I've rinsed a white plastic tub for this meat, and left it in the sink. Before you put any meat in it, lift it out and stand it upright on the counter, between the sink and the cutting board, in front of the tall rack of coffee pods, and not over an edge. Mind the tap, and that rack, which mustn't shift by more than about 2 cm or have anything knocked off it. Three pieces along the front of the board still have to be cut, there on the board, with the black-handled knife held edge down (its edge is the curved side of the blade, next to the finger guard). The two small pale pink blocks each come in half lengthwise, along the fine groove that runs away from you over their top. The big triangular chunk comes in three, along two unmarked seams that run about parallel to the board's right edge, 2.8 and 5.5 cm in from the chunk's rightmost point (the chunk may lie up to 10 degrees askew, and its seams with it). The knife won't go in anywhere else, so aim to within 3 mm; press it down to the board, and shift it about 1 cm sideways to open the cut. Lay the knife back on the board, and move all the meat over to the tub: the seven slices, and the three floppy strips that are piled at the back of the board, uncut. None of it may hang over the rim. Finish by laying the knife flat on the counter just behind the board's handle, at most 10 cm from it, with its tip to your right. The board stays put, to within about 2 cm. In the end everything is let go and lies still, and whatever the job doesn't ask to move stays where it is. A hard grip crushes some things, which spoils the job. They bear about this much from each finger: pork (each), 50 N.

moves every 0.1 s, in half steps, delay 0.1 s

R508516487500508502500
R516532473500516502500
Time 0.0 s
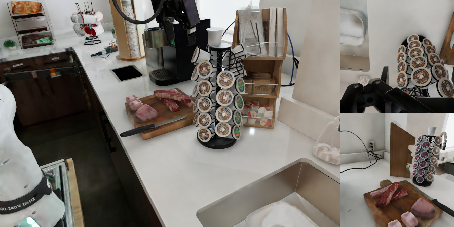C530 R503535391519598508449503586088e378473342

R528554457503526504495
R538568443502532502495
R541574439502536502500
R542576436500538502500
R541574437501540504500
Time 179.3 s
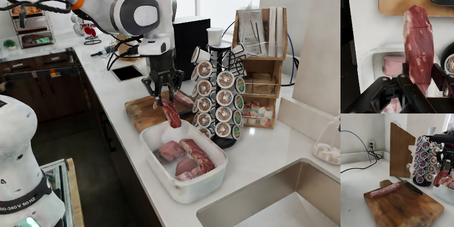C530 R489586413500600498590501544039e403472345

R490484414506492501490
R491484404506492501490
R491486420506494501490e454508443
R491486418506494501490e453510445
R491486416504494501490
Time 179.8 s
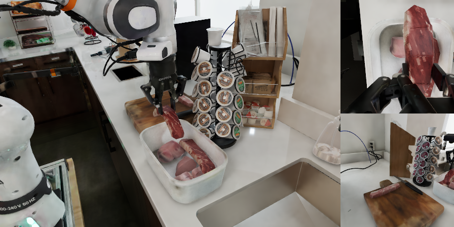C530 R490585400500600499589500545039e399473336

R491486408502492500490
R490486425504492499490
R490514437504494499490
R489540445506494501490
R492562449504494501490
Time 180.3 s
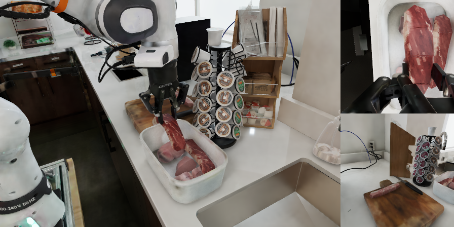C530 R490586385500600499589501545039e394474331

R494580464504494499490
R499588480504494497490
R501584492502494498490
R504578497
R506566499
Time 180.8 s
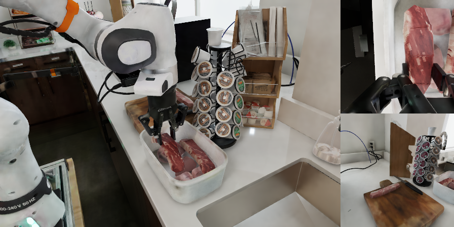C530 R489601380499600500589501546039e397474333

R508554501
R507538503
R505530503
R505524505506496499490
R503524506506498499490
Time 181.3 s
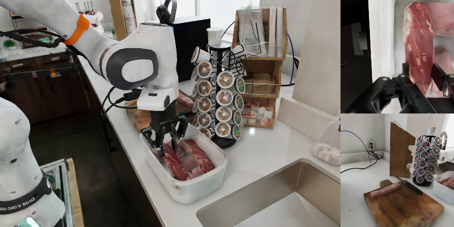C530 R489608380500600498588501547039e402473339

R503524506506498501490
R501524506506498501490
R501522506506498501490
R501520506506496499490
R501514506506496499490
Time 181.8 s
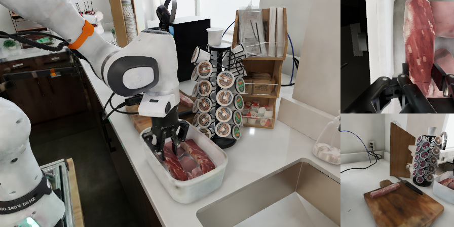C530 R489612380500600498589501546039e405473342

R501510506506498499490
R501506508506498499514
R501504508506498501512
R501502508506498501512
R501502506506498501506
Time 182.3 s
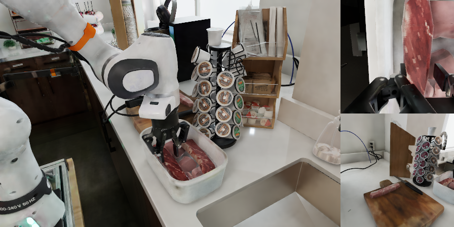C530 R489613380500600499588501547051e405472343

hold
hold
hold
hold
hold
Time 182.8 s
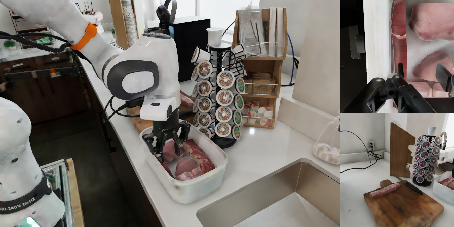C530 R490613380500600501588500547051e405473341

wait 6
R500466500
R500432500
R491394518
R481366533
R470388553
R459422563
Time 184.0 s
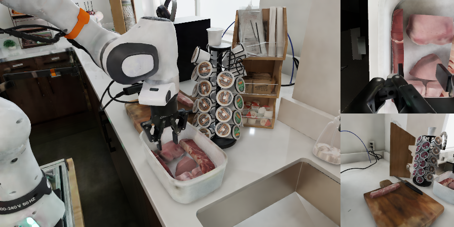C530 R488600387498600503587500549051e400473336

R454458568495502497500
R462482551494502499500
R465494558494504499500
R470498566494504501500
R474498579494506501500
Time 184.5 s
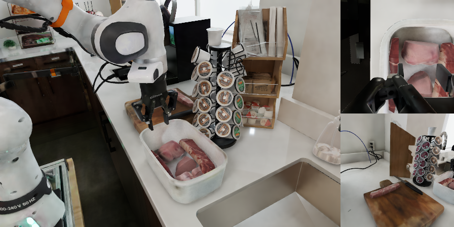C530 R481595399500600503586498550051e397473334

R482500568494506501500
R500500573494506499500
R511502579496506499500
R517502591496506499500
R518502576494506499500
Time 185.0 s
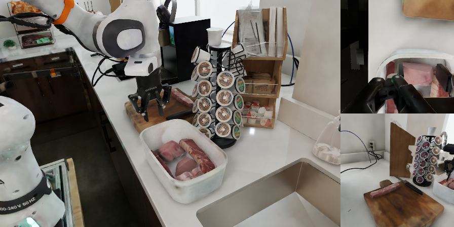C530 R478596413499600504586499551051e401472340

R523504579494504499500
R528506585494504499500
R531506594494504499500
R527506579493504497500
R529508582493504497500
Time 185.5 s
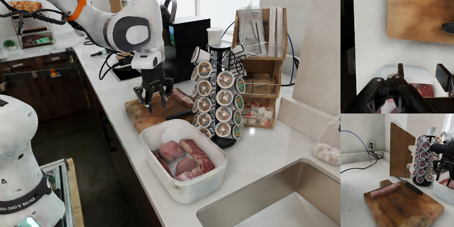C530 R481596428499600503586499551051e406472353

R532510586494504499500
R535508594496504499500
R531508580496504499500
R531510582494502499506
R532510586494502501506
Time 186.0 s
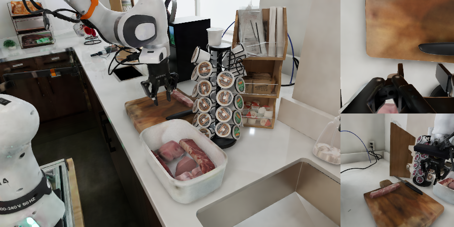C530 R485598442500600503587498550052e410474367

R535510594
R529508578
R529510578494498503500
R527512583494498503500
R529510593494498503500
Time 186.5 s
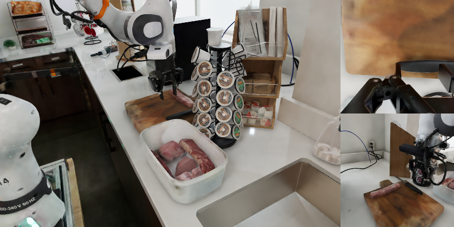C530 R490599456501600503587497549057e413478379

R525510577494498503500
R525512581492498503500e535542567
R526514585492498503500e537548569
R531512592495500505500
R528512574495502505500
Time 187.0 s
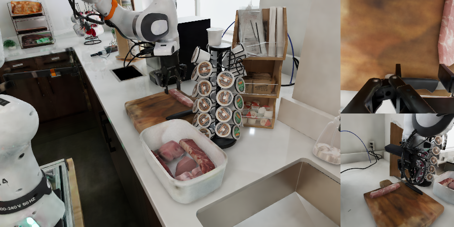C530 R495600471502600503586497552057e417484390

R529516578495504505500
R527520579495504505500
R525520579495504505500
R522520573495504505500
R515518556495504505500
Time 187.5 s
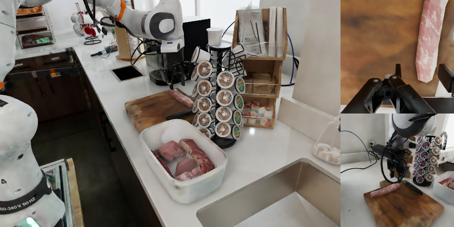C530 R500602484502600502585497553057e421492399

R511524541495506505504
R507528529497506505500
R503530522497506505500
R501528518497506505500
R499524518497506505500
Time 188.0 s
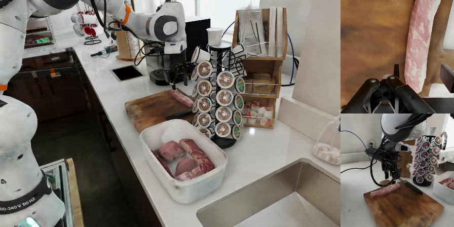C530 R502605489502600502585498553061e424497404

R499522518497506505500
R499522516499506504500
R499524516499506504500
R498518512499506504500
R498514511499506504500
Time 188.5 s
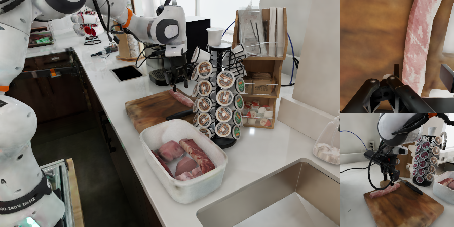C530 R502609490502600501585498553061e425500406

R498510511499506504500
R495506509499506504500
R495506509499506504500
R493506507499506504500
R495506505499506504500
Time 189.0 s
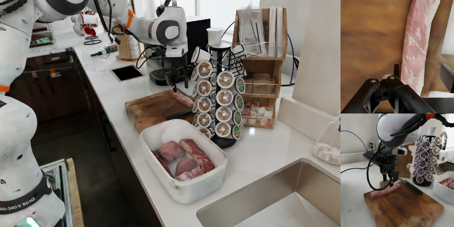C530 R502609492501600501585498552061e426501407

R496504501
hold
hold
hold
hold
